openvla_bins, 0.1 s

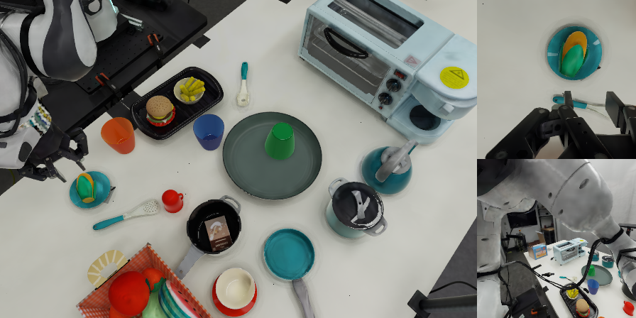R -354 25 781, 5 49 87, 80 -55 26, 41. Camera 857, 0 -45 -89

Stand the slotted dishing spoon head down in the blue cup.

131 131 127 127 124 114 110
